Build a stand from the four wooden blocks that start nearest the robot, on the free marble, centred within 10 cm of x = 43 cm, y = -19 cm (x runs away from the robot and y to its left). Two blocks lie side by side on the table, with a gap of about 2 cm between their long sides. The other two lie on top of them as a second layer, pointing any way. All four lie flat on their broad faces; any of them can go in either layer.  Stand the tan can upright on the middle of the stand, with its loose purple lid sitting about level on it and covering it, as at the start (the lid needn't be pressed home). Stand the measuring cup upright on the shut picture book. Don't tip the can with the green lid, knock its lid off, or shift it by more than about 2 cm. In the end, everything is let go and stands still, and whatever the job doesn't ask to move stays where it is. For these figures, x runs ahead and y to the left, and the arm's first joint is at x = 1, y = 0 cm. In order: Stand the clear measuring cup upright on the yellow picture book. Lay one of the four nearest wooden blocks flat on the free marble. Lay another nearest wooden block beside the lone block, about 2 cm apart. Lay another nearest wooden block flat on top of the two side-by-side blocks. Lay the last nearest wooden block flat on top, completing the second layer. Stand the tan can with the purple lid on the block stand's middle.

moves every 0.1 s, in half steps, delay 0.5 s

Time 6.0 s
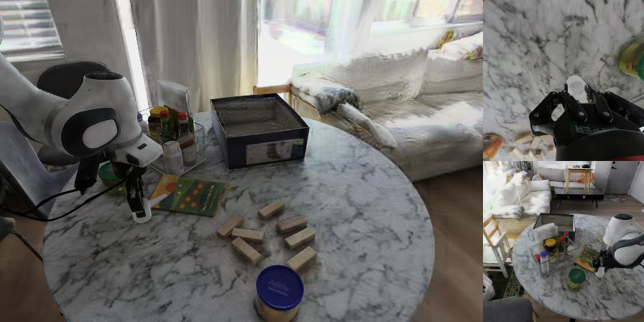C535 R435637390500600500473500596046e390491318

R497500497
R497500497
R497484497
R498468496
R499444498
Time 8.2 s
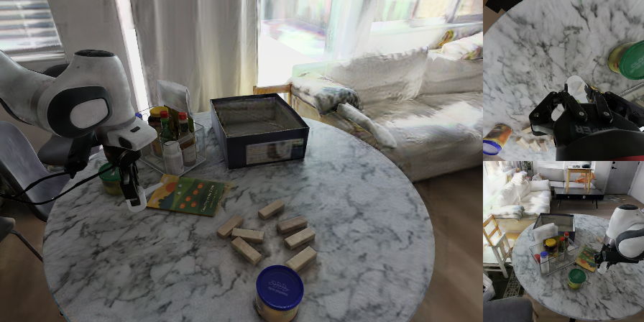C535 R434626390501600500473500596046e385486313

R501504502
R501504502
R501504502
R501504502
R501504502
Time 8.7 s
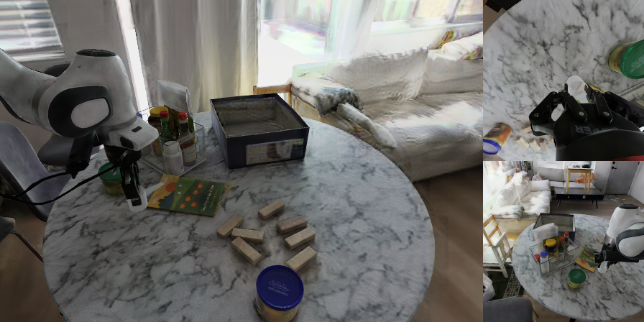C535 R434626390500600500473500596046e385486313

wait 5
R526494515500510500490
R552490530500520500490
R551490528500520500490
R564494534498524501490
R570496538498528501490
R570496538498528501490
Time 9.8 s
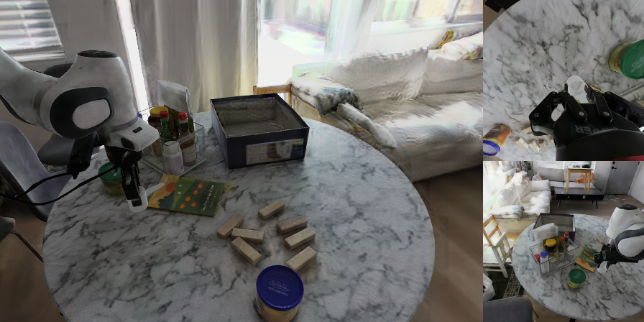C535 R434627390500600500473500596046e386487313

R576506542498530501490
R574514542498530501490
R572518541497530499490
R553518532497524499490
R538528523497518499490
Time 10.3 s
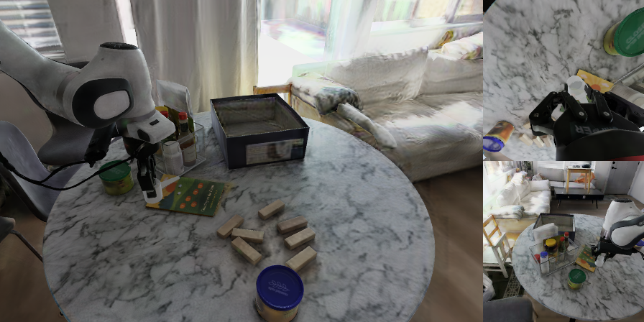C535 R446624396500600501485499599046e390490317

R524532516497516499490
R517534510497514499490
R515532509497512499490
R512528508497510499490
R512524508499510498490
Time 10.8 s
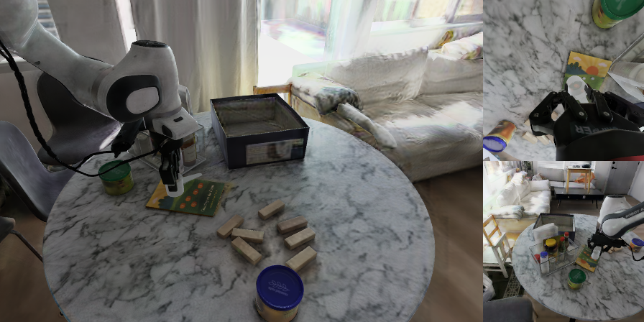C535 R456625402500600501498499600046e395496321

R512522508498510496490
R512520508498510496490
R512520508498510496490
R509514507498508496490
R509510505500506496490
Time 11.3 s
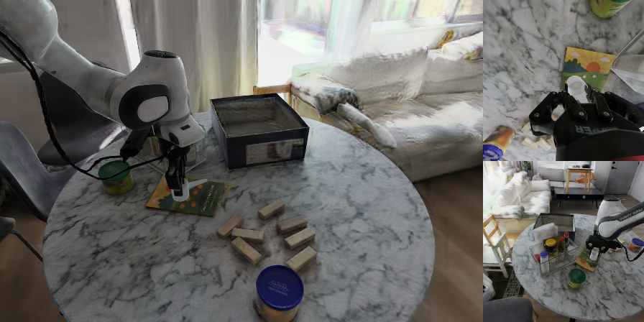C535 R458631404498600500503500600046e398501324

R507506506500506496490
R506502504500506496490
R506502504500506496490
R506502504500506494490
R504502505500504496520
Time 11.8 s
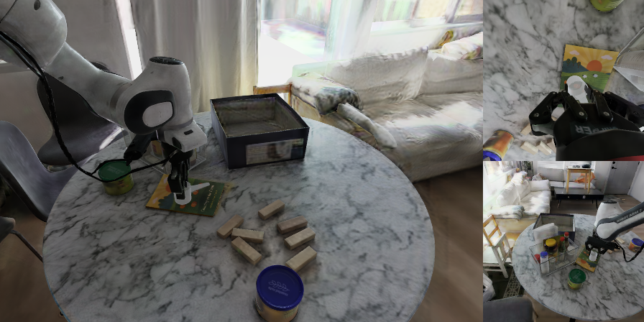C535 R459634404498600500505500600046e400503326

R502502504498502496520
R500502500499500498520
R502502499499500498513
hold
hold
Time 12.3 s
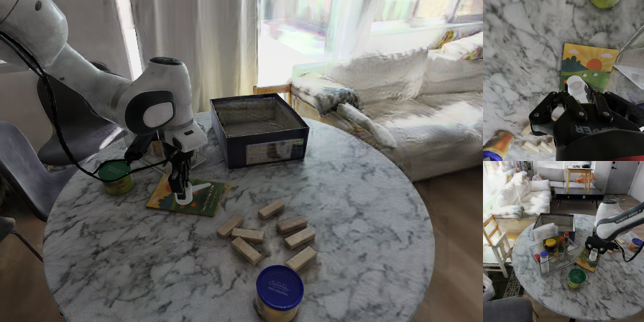C535 R460634405499600500507500600046e399503326

hold
hold
hold
hold
hold
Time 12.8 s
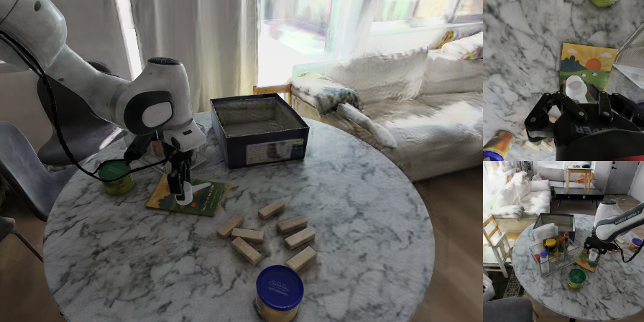C535 R460634405500600500508500600067e399503327

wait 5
R499462498500504500500
R501424497501508502500
R514386481501518502500
R525358461499528503500
R538372441499530503493
R544400429500530504493
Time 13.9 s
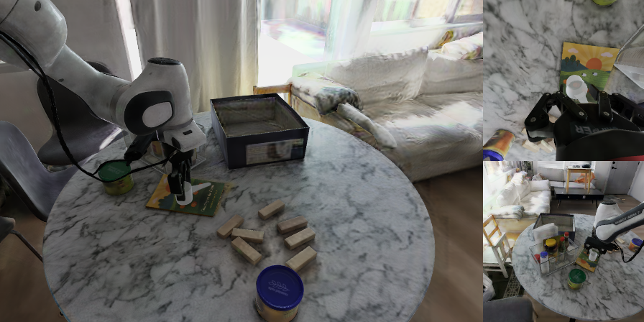C535 R460634405500600500508500600067e398502326

R546432424500528506495
R546464420499528509500
R546482420499528509500
R547490421501528508500
R527490445501520508500
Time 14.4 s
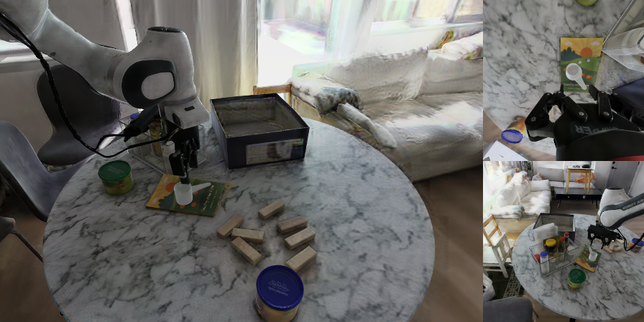C535 R467617402503600500520499598062e396497322

R528494447503520507494
R531498446503520507494
R541502437503524507495
R529504451503518507500
R532516452503520507500
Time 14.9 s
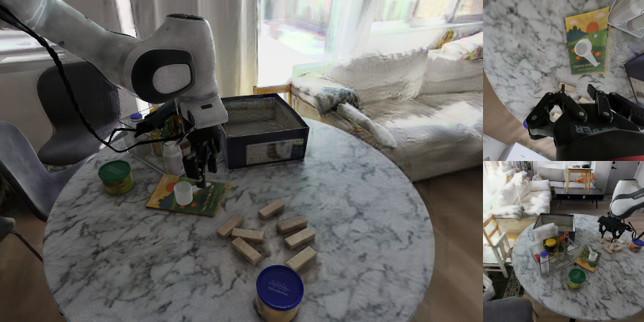C535 R480611388503600499536500593059e397494317

R535528455502522506500
R545538448502524506500
R537532465502518506500
R542540467504520505494
R546546470505522502494
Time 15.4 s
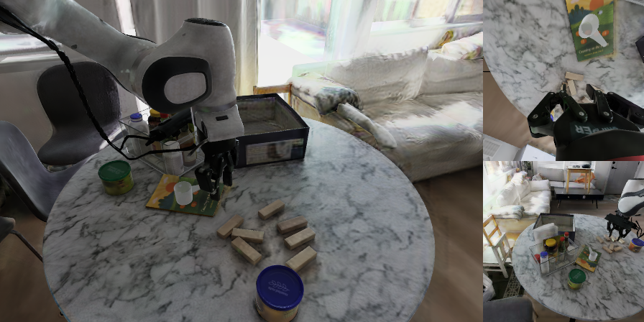C535 R488612378503600499547500589053e399495315

R549552466505524502500
R539544475505518502500
R535542481505516502500
R529538488505516502500
R527534491505514502500
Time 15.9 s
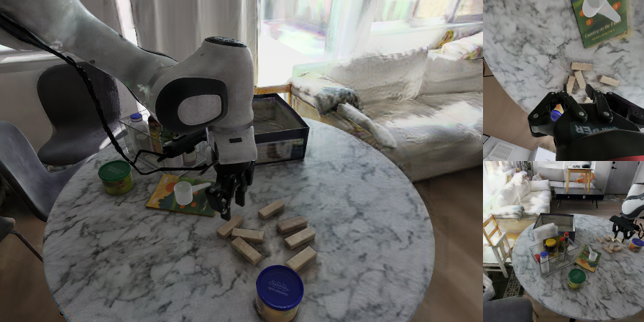C535 R495618368501600498557501582049e403497314

R525530492505512502500
R521526493505512502500
R519520494505510502500
R516518497505508502500
R514516498505508502500
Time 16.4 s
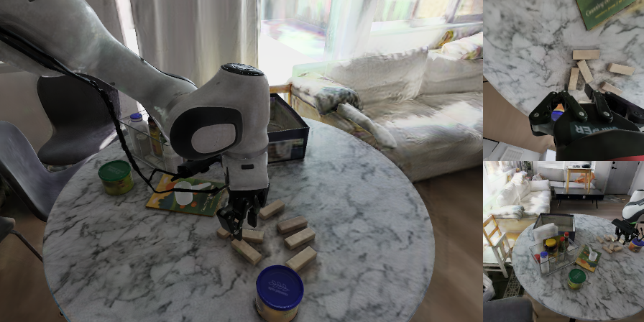C535 R502627362501600498566501575047e408502315

R514516498505508502500
R514516496505508502500
R513510499505506502500
R509506501505506502500
R508502503505504502500
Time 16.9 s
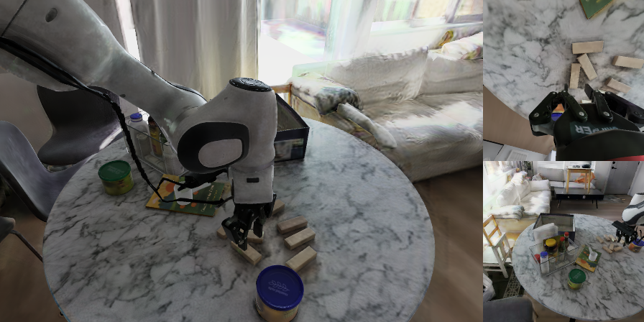C535 R504631360501600498569501572047e411505316

R507500506505504502500
R506500504505502502500
R504500505505502502500
R503502503
hold
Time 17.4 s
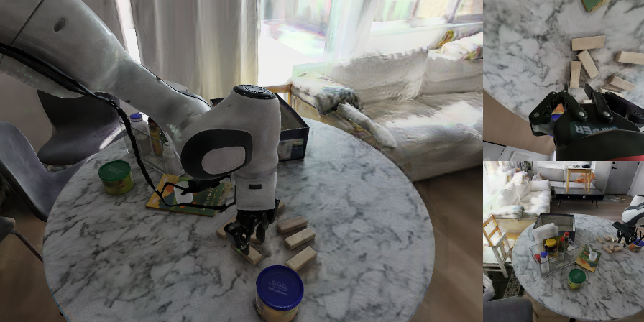C535 R505633358501600498571501571047e412506316

hold
hold
hold
hold
hold
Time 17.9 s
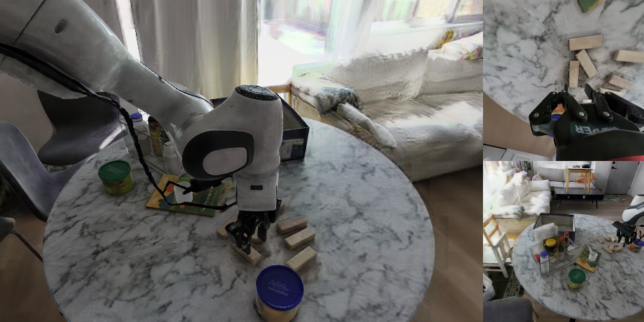C535 R506633359500600499572500569047e412507316

R496522500
R492546497
R494556496
R497558497
R499540498
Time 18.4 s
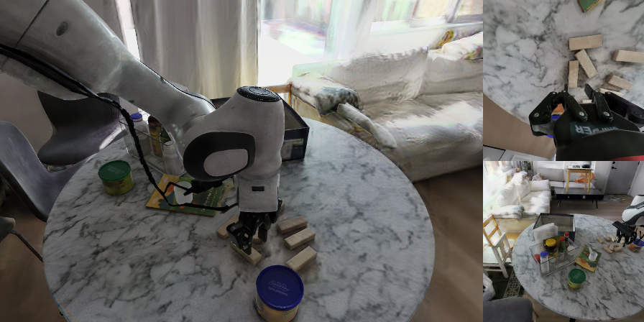C535 R506633359500600500572500570047e413507316

R501520502
R503504503
R503496503
R503496503
hold
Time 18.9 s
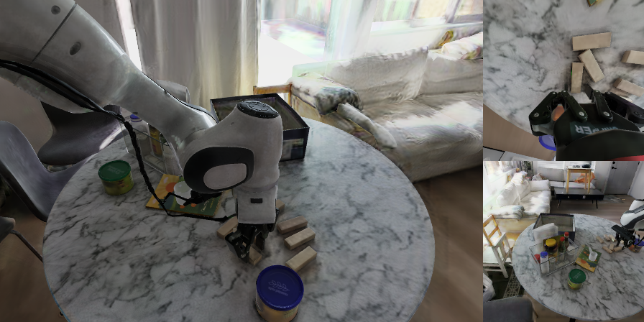C535 R505641358499600499571501570047e415510317

R500498500501502497460
R500498500500502500460
R497500499500502500460
R497500497500502500467
R497500497500502500477
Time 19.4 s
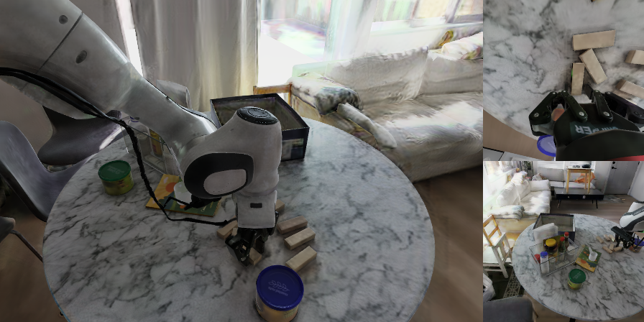C535 R505642359499600500571501570047e415511318

R497500497500502500477
R497500497500502500477
R497500497
R497500497
R497500499
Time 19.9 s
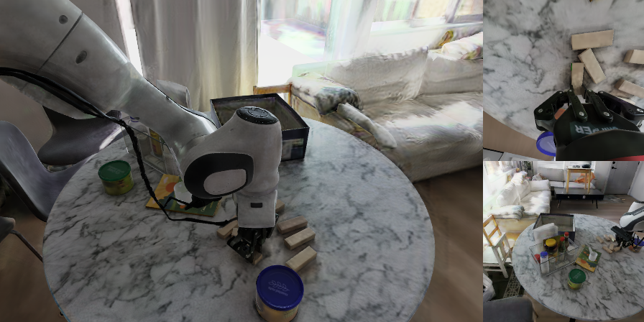C535 R506642359500600500571500570024e415511317

R497500499
R497484499
R496468500
R496444500
R495422498
R492432497
R490450491
R489472489
R488488488495500504490
R491494489494500502490
R493492490494500502490
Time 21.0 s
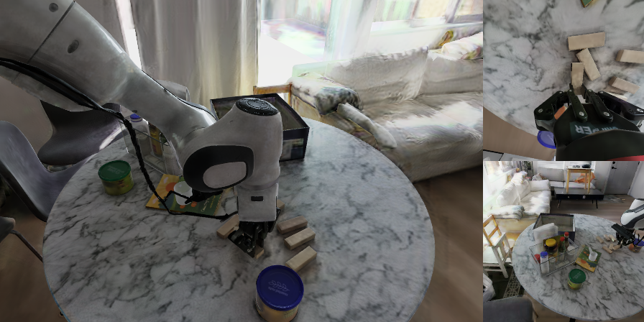C535 R507636360501600502572498569024e414509317

R496490491
R498490494
R499492498
R500496500
hold
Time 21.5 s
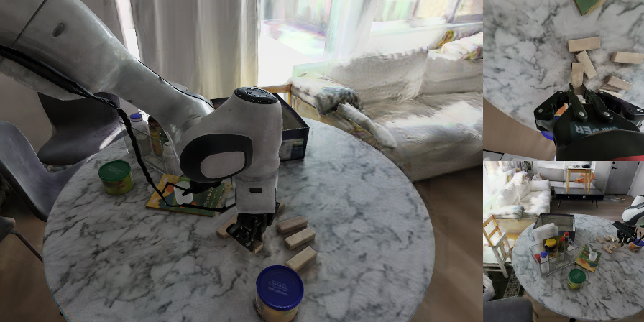C535 R506633360500600502572498569024e412506315

hold
hold
hold
hold
hold
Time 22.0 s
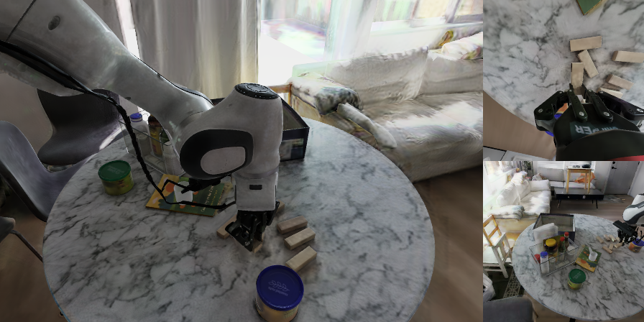C535 R505631359500600500572500569024e412505315

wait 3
R475498491500488500490
R447494481500478500490
R436492477502474499490
R420482475504470498490
R410476473504466498490
R405474471504464498490
R400474468506462498490
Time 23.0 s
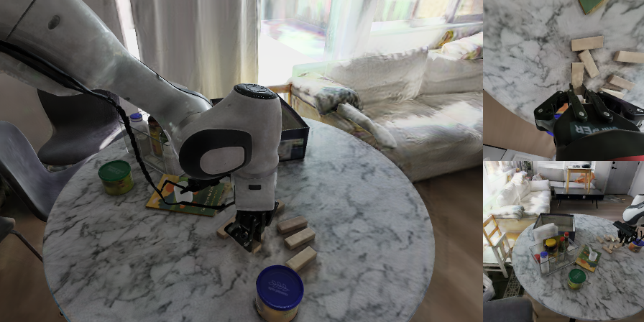C535 R503632357499600498570502571024e410504315

R398476469506460498490
R402476468506460498490
R402486468506460498490
R406496468505460496490
R414504471505462496490
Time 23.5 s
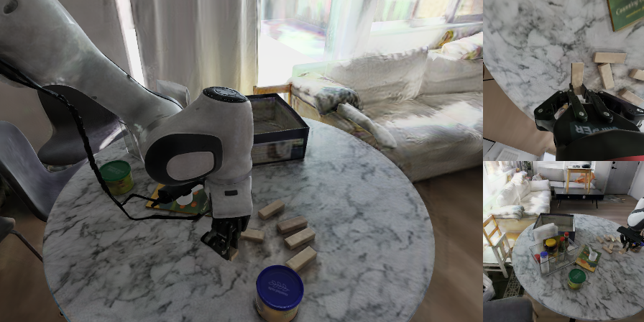C535 R491631353499600497559503581024e405497312

R437502479505472496490
R460512488505478496490
R479518496505484496490
R491524499505486496490
R496526502505488496490
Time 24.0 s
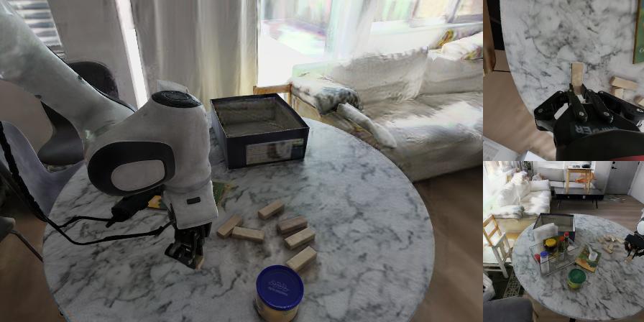C535 R473631347498600498540503592024e397489306

R502526504505488496490
R505526507506490498490
R508524508506492498490
R509524507506492498490
R509522507506492498490
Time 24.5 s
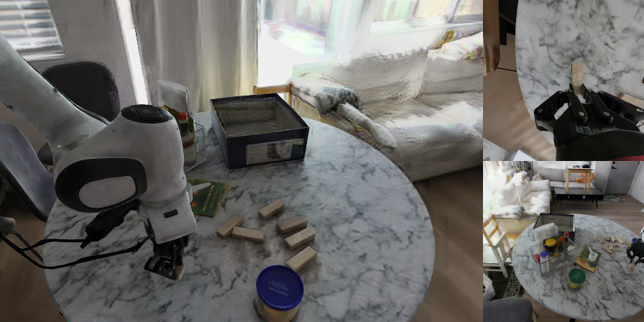C535 R465635343498600498531503595024e394487305

R509520507506494498490
R509514507506494498490
R512510508506496498490
R512506508506496498490
R513504510506496498490
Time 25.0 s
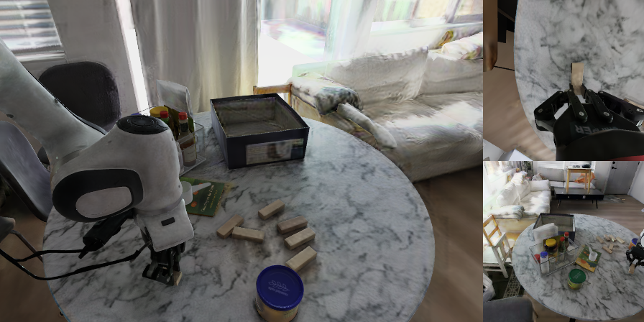C535 R463639343499600498527503596024e395488306

R513504510506496498490
R515504509506496498490
R512504508506498498525
R509502505504498498525
R506502504502500499525
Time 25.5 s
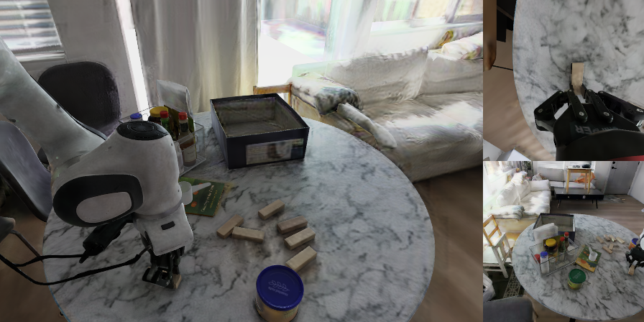C535 R463641343499600497526503596024e396489307

R503500503500500500516
R502500504500500500506
R502500504
hold
hold
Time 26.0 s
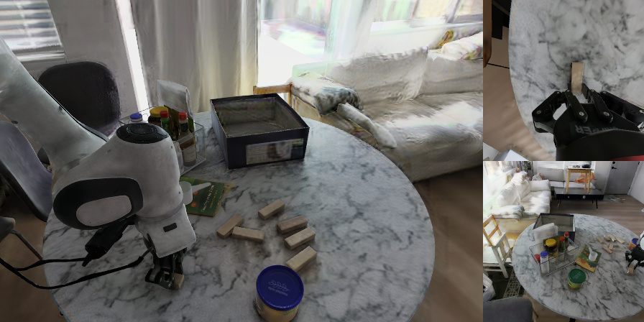C535 R464641343500600500525500597042e397489306

hold
hold
hold
hold
hold
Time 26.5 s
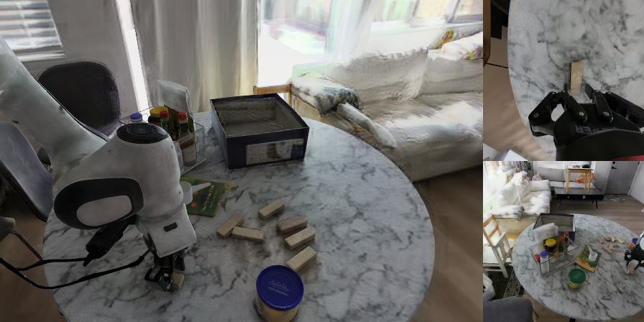C535 R465641344500600500525500597049e397489306

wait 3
R507462506
R516424513
R536420528
R549424540
R561442546
R546466533
R553488534496500502500
R560506540
R572514548
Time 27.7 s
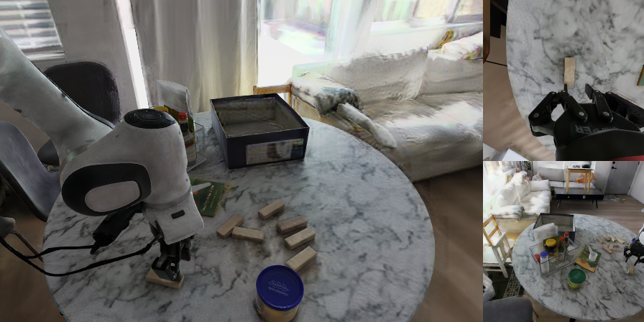C535 R469635347500600501524499597049e396488306

R560516540
R564518544494500502500
R568516547
R573514554
R564512544
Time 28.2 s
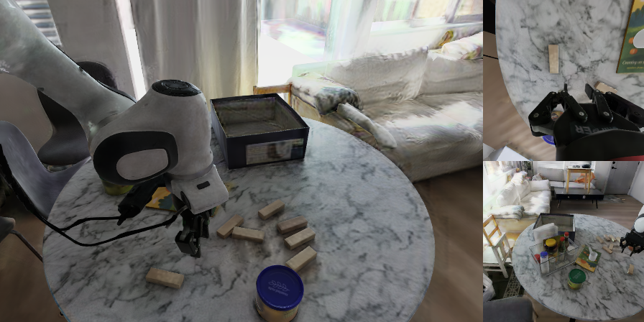C535 R478628356501600502523498597049e398490307

R558514539
R551512533496502502500
R546510531
R540508527
R533508521
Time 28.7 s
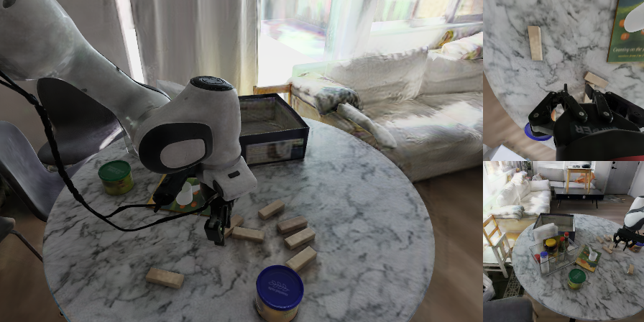C535 R490630364501600501522498598049e405498313

R527506517
R523506514
R520504511
R518504512
R517504510
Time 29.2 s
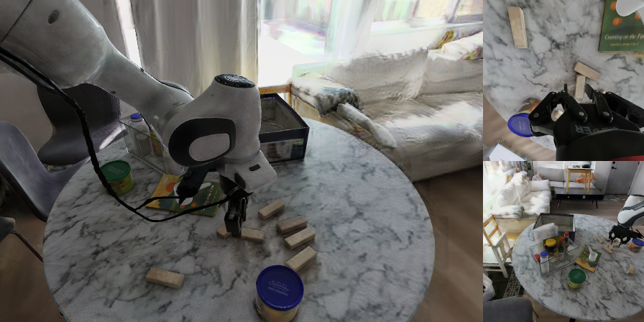C535 R499631371501600501521499598049e410505317

R514504507
R508504503
R504502500
hold
hold
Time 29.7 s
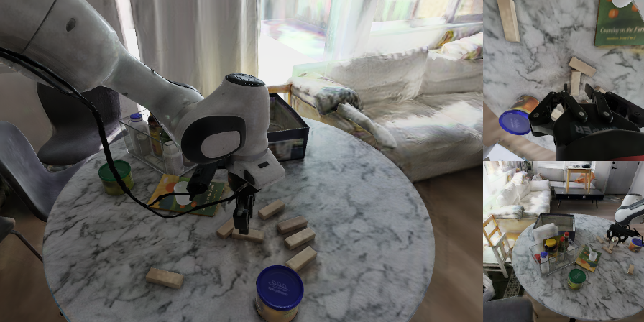C535 R502632374501600501521499598049e412508318

hold
hold
hold
R503502497
R503502497
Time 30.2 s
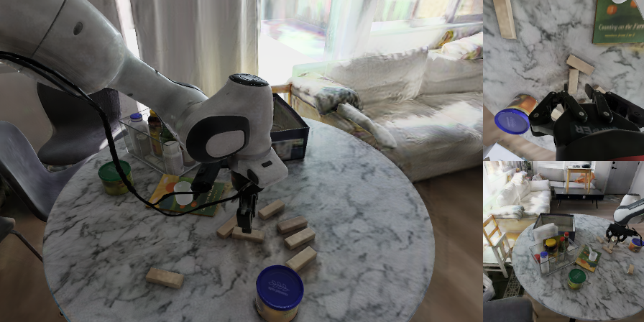C535 R503632375500600501521499598049e413510319

R503500497
hold
hold
hold
hold
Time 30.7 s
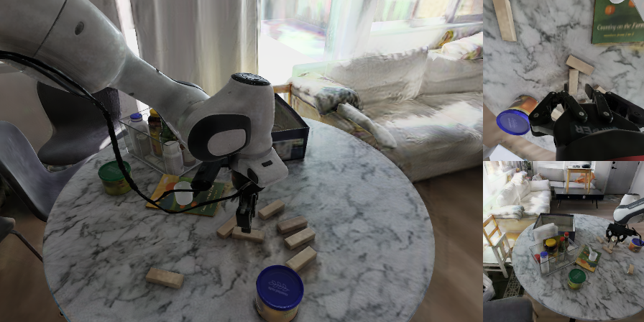C535 R503632375500600500523500597049e413510319

hold
R499524498500496500500
R499548498500494500500
R499558498
R503560501
R507542506503496497500
R510522509503496497500
R510506509503496497500
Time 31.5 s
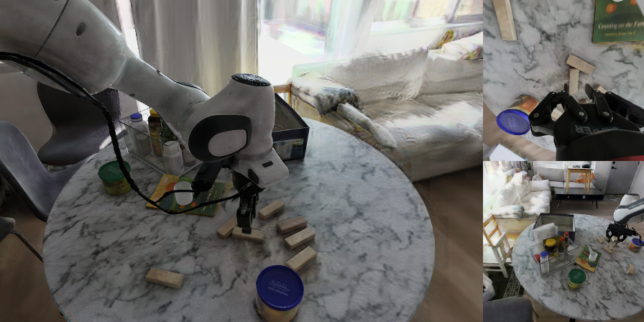C535 R503633374499600500523500597049e414511319

R510500509505496496500
R509498505503496497500
R506500504503496497500
R504502505503496497460
R503502503504496498460
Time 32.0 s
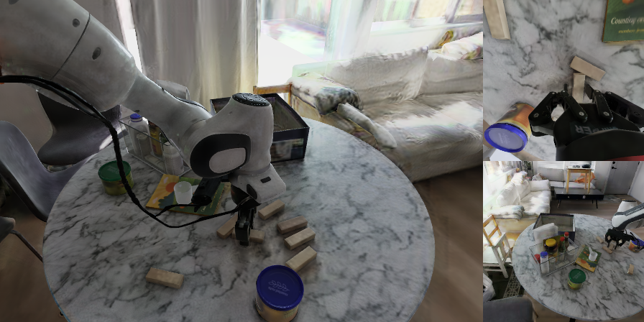C535 R502642373498600498522502597049e416515321

R500502500502496499460
R497502499503498501466
R496502500501500502476
R496502500501500502477
R496502500501500502477
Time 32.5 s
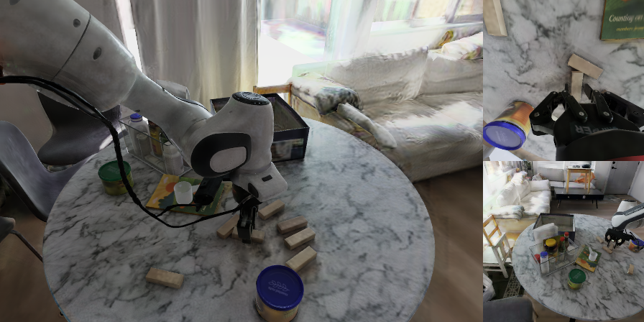C535 R504641374500600499521501598034e416515321

R496502500
R496502500
R496502500
R496502500
R496486500
R496470500
R495446498
R495422498
R494426496
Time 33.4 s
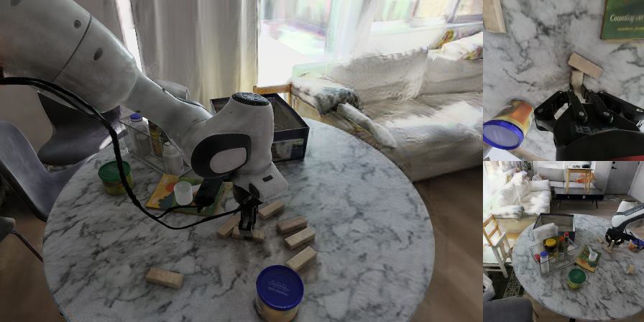C535 R504641374500600500520500598023e416515321

R493442494
R490462491
R490478491
R490484491
R490484491
R492482492
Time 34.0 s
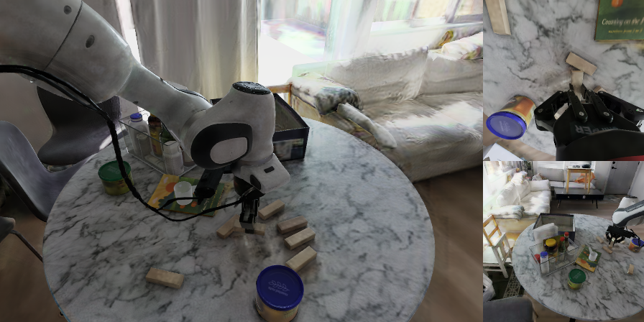C535 R505635375501600501520499598023e415513320

R495484493
R496488495
R498496496
hold
R502504499
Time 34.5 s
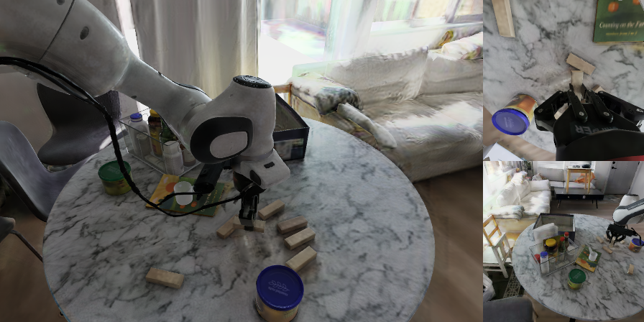C535 R504633375500600500520500598023e414511319

R504504498
R504502500
R504502500
R503502503
R503502503
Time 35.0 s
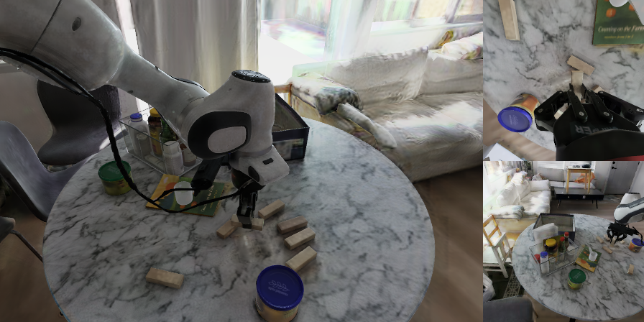C535 R503631374499600500520500598024e413510319

R503502503
R503502503
R486470487
R466440471
R441408447499502498490
R415386427
R405396419
R400414418
R401434420
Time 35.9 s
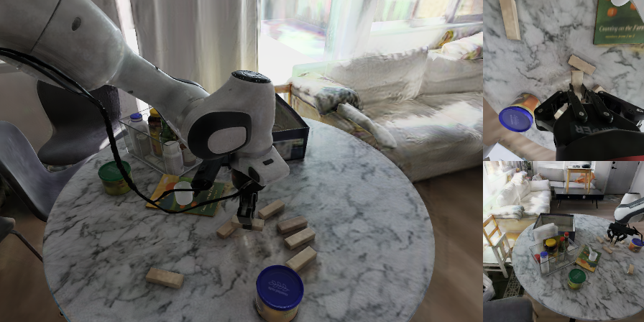C535 R503631373499600500520500598024e412508318

R423458441
R426472442502500499490
R428480442
R424484434
R439484448
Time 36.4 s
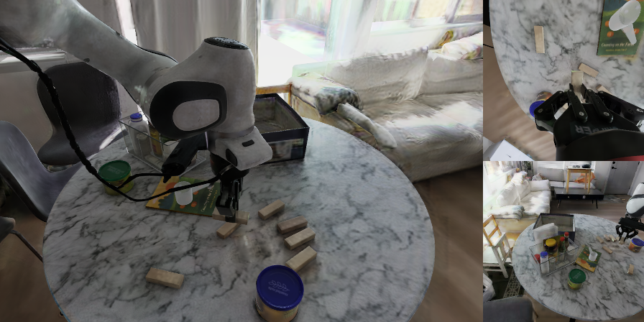C535 R492615363500600500521501598024e401494310

R438488446502502495490
R435492445
R428496437
R441496449
R445510452
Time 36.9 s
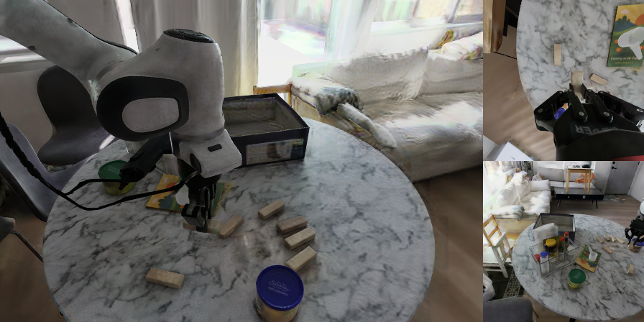C535 R478611351497600499522501598024e391484301

R448526455502502495490
R447544451
R462536462
R472546470
R482556477502500495490
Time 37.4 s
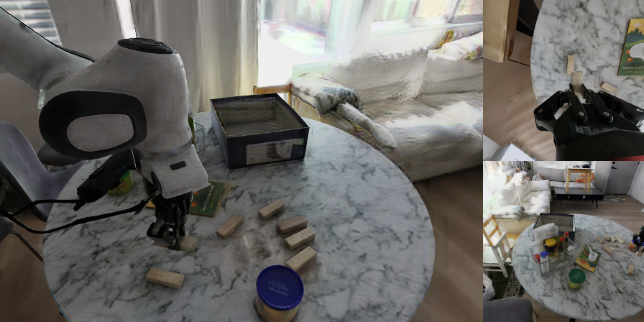C535 R467612342498600499523501597024e383480295

R487568479
R494564485
R501564493
R508556499
R512552502
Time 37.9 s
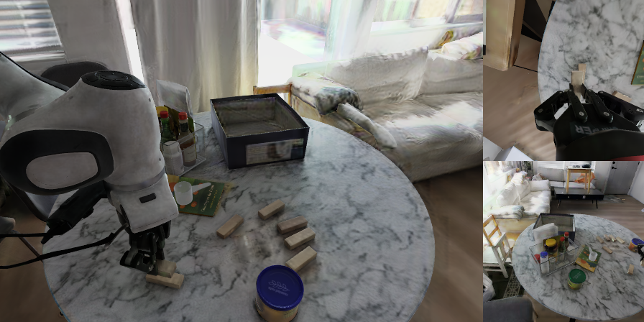C535 R459620335498600499523501597024e381479294

R512546503
R511538506
R512532508
R511526511
R512524512
